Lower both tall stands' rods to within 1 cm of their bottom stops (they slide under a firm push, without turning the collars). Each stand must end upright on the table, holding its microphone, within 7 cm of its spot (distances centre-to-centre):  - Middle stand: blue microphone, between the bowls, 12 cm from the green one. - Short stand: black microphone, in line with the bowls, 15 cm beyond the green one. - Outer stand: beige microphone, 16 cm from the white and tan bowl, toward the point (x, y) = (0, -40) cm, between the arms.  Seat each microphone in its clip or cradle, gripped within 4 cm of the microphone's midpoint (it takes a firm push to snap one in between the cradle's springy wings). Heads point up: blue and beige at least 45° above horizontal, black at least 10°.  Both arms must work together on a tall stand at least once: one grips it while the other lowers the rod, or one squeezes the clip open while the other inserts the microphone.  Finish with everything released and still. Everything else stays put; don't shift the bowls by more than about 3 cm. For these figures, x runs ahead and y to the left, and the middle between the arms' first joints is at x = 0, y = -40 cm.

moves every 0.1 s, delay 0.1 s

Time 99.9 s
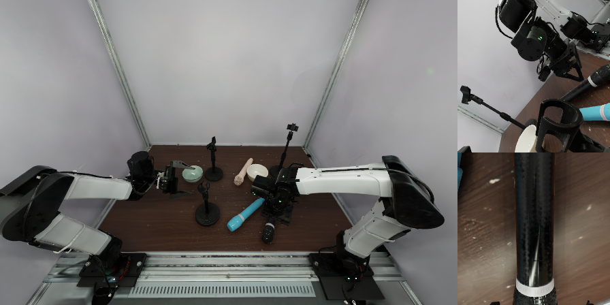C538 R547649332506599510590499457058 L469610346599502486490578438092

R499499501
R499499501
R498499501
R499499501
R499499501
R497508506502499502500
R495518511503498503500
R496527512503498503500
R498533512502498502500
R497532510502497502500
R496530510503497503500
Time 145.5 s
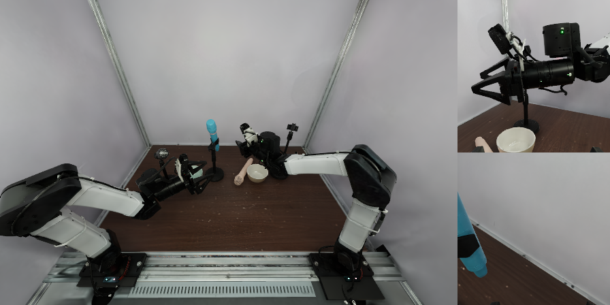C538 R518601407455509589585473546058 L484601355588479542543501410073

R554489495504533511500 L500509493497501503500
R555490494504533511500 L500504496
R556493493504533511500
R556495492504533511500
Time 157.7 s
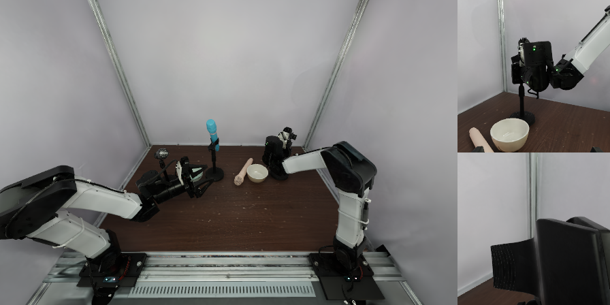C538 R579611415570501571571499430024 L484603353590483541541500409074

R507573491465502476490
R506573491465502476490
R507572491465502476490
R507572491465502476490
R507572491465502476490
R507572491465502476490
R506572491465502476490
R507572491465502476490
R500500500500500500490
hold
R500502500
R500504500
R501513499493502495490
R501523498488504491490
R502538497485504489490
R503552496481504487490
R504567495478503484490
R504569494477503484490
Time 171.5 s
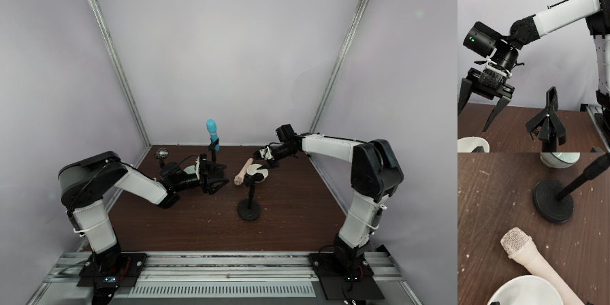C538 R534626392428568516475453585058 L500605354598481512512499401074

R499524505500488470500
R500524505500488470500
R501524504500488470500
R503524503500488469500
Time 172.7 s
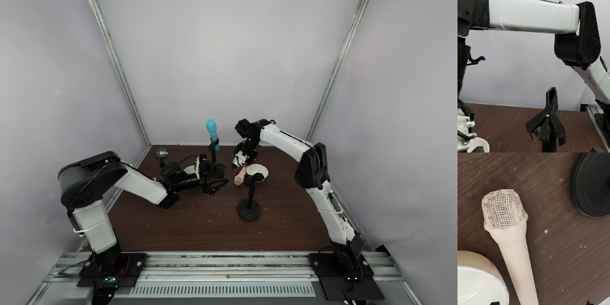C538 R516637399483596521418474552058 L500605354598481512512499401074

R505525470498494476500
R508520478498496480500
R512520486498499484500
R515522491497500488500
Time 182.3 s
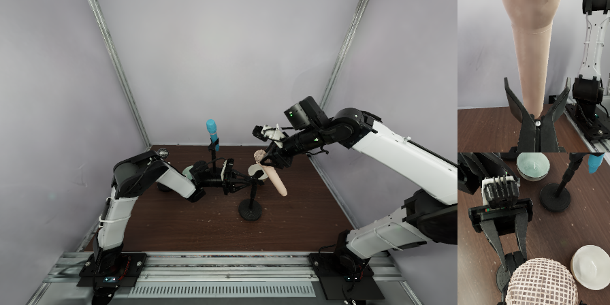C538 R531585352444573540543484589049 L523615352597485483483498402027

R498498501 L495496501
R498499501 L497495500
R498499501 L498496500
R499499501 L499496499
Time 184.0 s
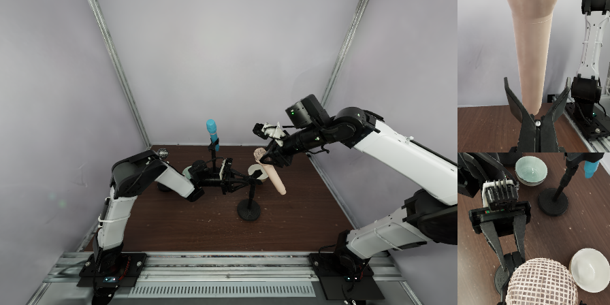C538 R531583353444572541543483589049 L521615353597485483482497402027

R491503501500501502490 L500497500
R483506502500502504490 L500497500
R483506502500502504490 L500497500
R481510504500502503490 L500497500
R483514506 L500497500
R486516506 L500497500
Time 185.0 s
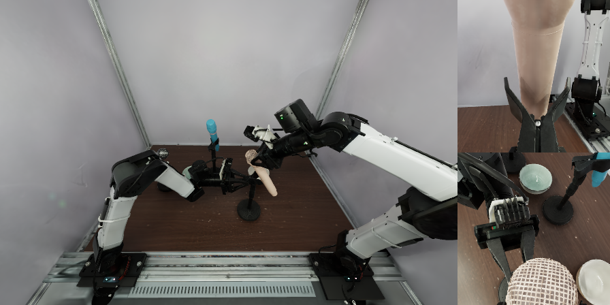C538 R523586353442570542544484588049 L521615353597485483482497402027

R492513504 L500497500
R492512503 L500497500
R491511501500501500490 L500497500
R491510501 L500497500
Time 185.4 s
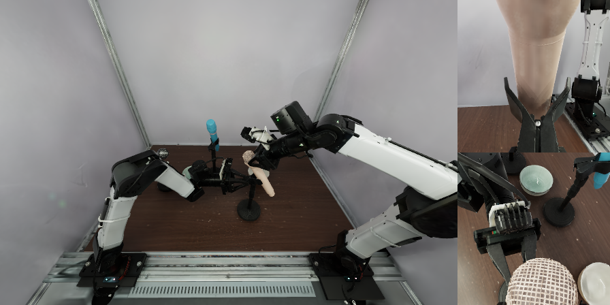C538 R521587353442570542544483588049 L521615353597485483482497402027

R493510501 L500497500
R495509502 L500497500
R497508503 L500497500
R498508503 L500497500
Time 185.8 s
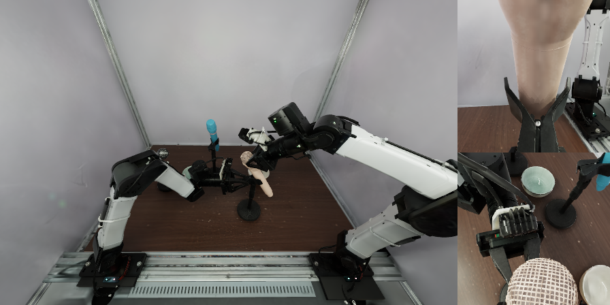C538 R520587353442570542543483589049 L521615353597485483482497402027

R498508503 L500497500
R498508502 L500498500
R498508502 L500498500
R499505501 L500498500
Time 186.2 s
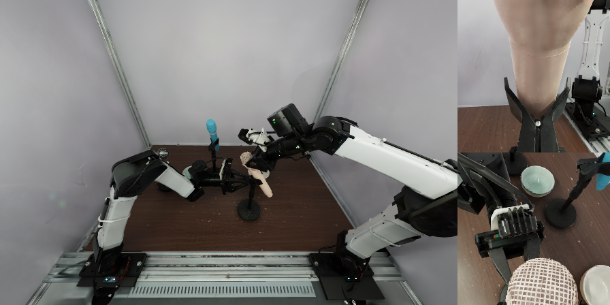C538 R519589353442570542544483588049 L521615353597485483482497402027

R499502501 L500498500
L500498500
L500498500
L500498500
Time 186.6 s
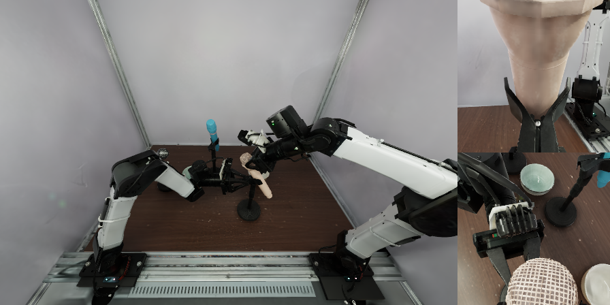C538 R519590353443570542545484588049 L521615353597485483482497402027

L500498500
L502498499501500500505
L504498499
L506498499501500500514
L506498500501500500513
L506498501501500500540
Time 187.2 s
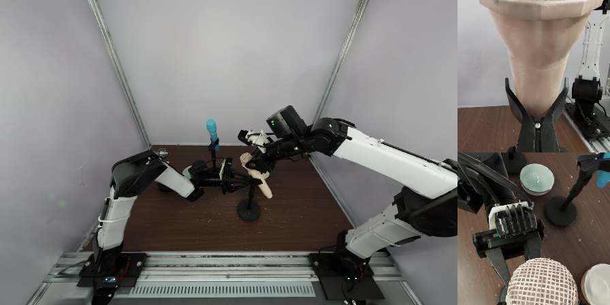C538 R519590354443570543545483588049 L521614353597484483482499402035

L506506500498500503534
R499500498 L506526501493500508524
R499500498 L508541502490500512500
R499500498 L509545503489500514500
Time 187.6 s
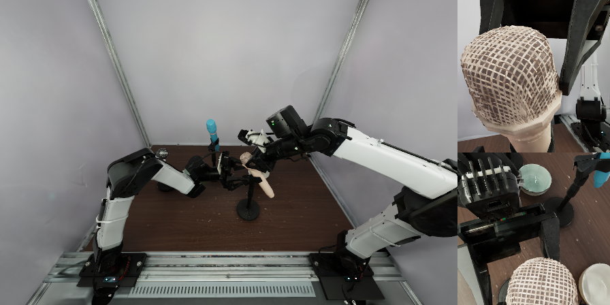C538 R519590354443570543545483587049 L521603352595475481483511402073

L510547504488500515500
L510547504488500515500
L509546505488500514500
L507542505489500513500
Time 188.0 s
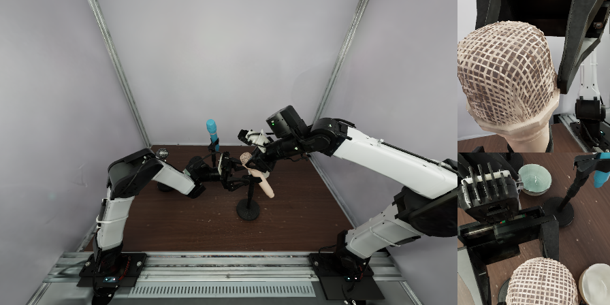C538 R519590354443570543545483587049 L521604352595476481482509402073

R499500499499499500530 L504534504491499511500
R499500499499499500530 L502521502494500508500
R499500499499499500528 L501509501497500504500
L501502501
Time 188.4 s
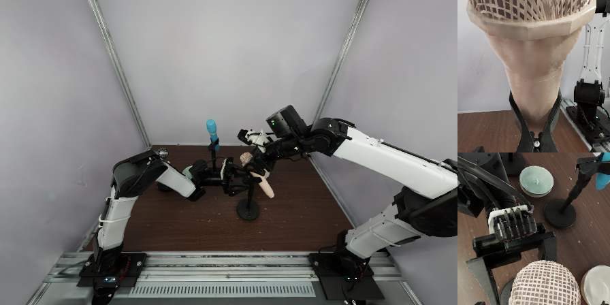C538 R519589354442569542545484588077 L523614353597484483483499402073

R502501501
R503501501 L500497500
R503500501 L500496500
R503499501 L487498502
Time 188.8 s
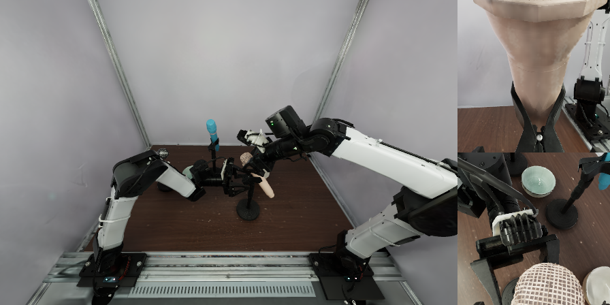C538 R518590354442570542544484588078 L523615353597485483483498402073

R503499500 L475500504
R503499500 L461501504501499499500
R503499500 L451495505502498498500
R502498500 L460484503504499495500
R501498500 L463468492506495493500
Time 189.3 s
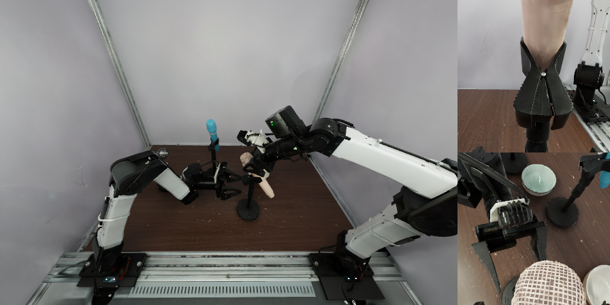C538 R519590353442570541544484588078 L514623355599490487486493401073

R500498500 L465460482506491493500
L461462476505487494500
R505495497 L460459479506484494500
R508490494 L462464482506482494500
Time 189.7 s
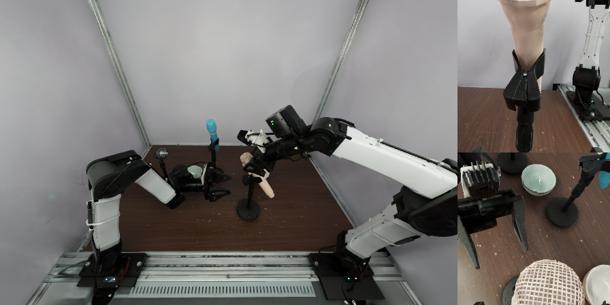C538 R519590353442570541544484588078 L502617350599489494494494400073

R512485492 L461472481505481496500
R511486492 L472480488503485497500
R517480488 L484487496503490498500
R521477485 L495493504502494499500
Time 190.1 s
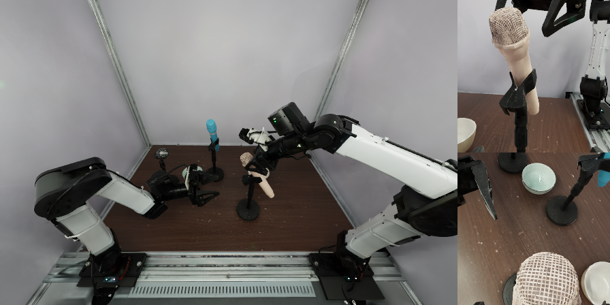C538 R520587352443571541544484588078 L492609343599485508508498400073

R521477485 L498500504500496500500
R521477486501503502500 L498500502
R519481488501505501500 L498498500
R517485490500506500500 L498498499
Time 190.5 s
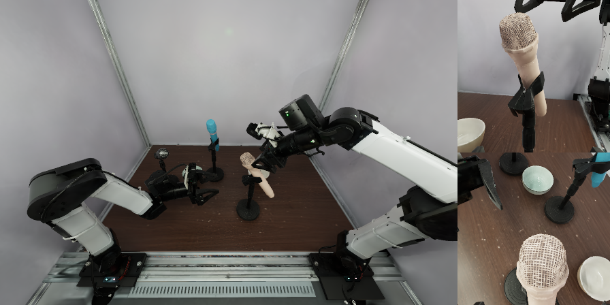C538 R525581349442570542545484588078 L491609345598485513512498401073

R515487491500506500500 L499497498
R514489493500506500500 L499496498
R513490494500506500500 L499495498
R513490494500506501500 L499496498
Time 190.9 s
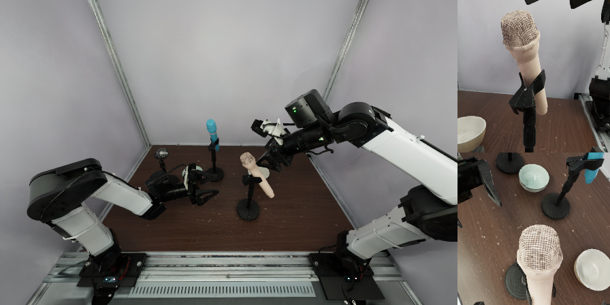C538 R528578347444570544547484587078 L491609345598486513513498401073

R512490494500505501500 L499495499
R512490495500505501500 L499495499
R510491495501504501500 L500496499
R508493496501504501500 L500497499
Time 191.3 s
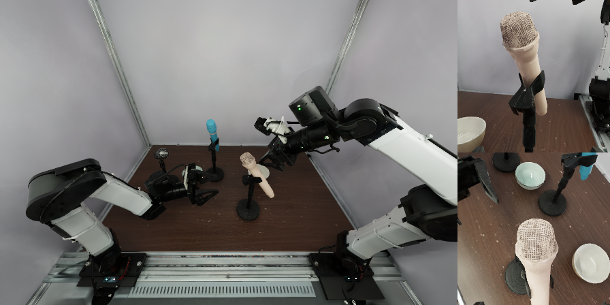C538 R530575346446571545550484585078 L491609344598485513513498401073

R506496497501503501500
R505497498
R505496499
R504496498
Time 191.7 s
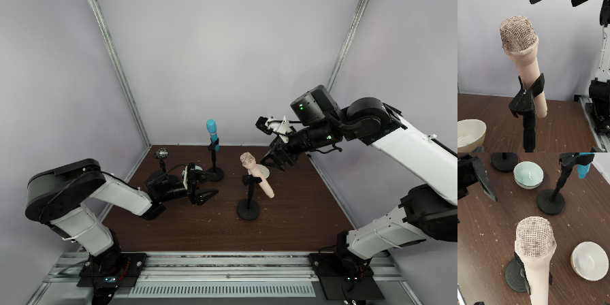C538 R531575346447571546551484584078 L491608344598484513513499401073

R504496498
R502499499
hold
R499503501
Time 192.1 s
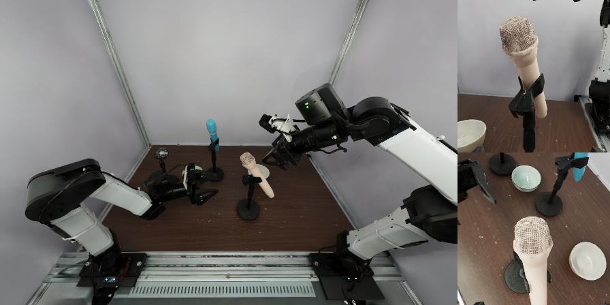C538 R532573345446569548553484583078 L491608344598484513513499401073

R499504501
R499504501
R499504501
R499504501
R499504500
R499503500
R499502500
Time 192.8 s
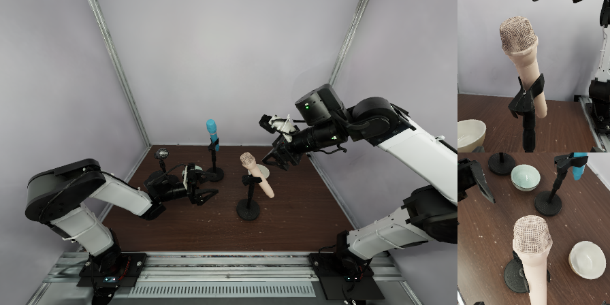C538 R532574345446569548553484583078 L491608344598484513513499401073

hold
hold
hold
hold
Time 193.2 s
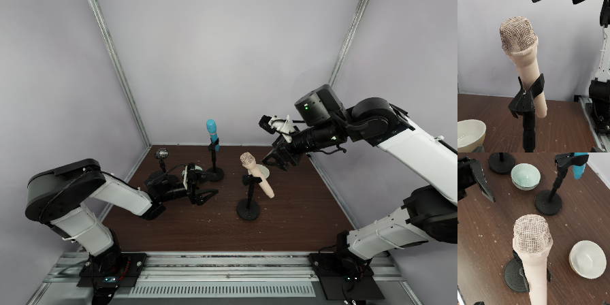C538 R532574345447570548553484583078 L491608344598484513513499401073

hold
hold
hold
hold
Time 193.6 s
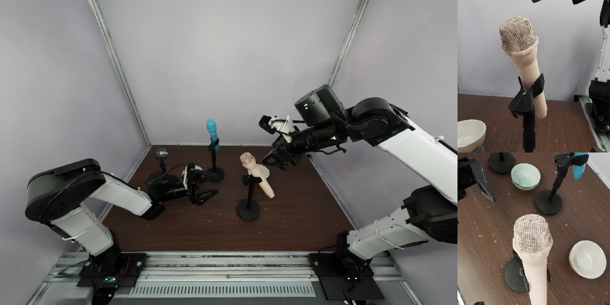C538 R532574345447570548553484583078 L491608344598484513513499401073

hold
hold
hold
hold
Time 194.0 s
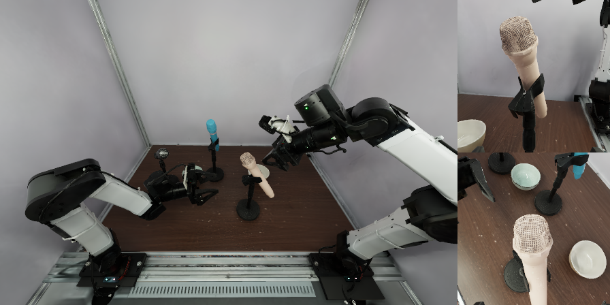C538 R532574345447570548553484583078 L491608344598484513513499401073

done
